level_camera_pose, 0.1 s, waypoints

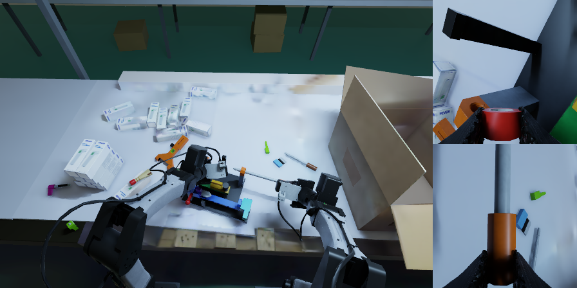R 269 755 402, -27 61 74, 23 -71 67, 20. L -37 750 481, 31 71 64, 13 64 -76, 27. Camera 872, -1 78 62, 100 1 0
R567689351473561574523429567020 L491688370531571564513564424027

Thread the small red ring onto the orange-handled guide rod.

R567689350472561574523429567000 L496684372537567565510566426000
